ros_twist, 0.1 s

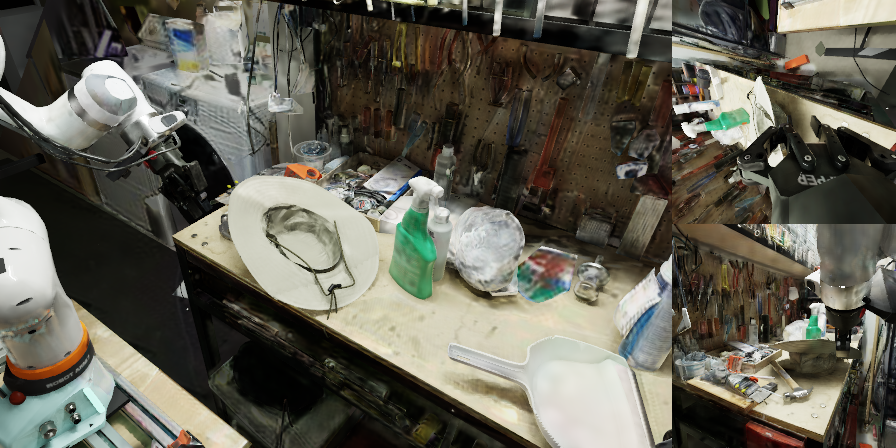R 364 41 144, 8 -62 -78, -14 76 -63, 39. Camera -127 -695 693, 65 49 -58, 60 -80 0

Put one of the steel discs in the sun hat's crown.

twist: {linear: {x: 0.043, y: 0.108, z: -0.085}, angular: {x: 0.61, y: 0.03, z: -0.13}}
gripper: {position: 0.039}
